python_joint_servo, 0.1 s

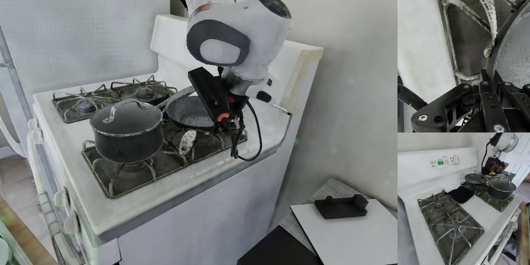R joints -12 17 -13 -119 37 131 -25, 560 -168 98, 17 35 -92, 39 83 39, 8. Camera 65 -472 437, 68 51 -52, 62 -78 5
arm.servo_j([-0.206, 0.303, -0.224, -2.074, 0.650, 2.281, -0.443])
arm.gripper.move(0.008)

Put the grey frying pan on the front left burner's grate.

arm.servo_j([-0.243, 0.300, -0.268, -2.014, 0.617, 2.189, -0.472])
arm.gripper.move(0.000)
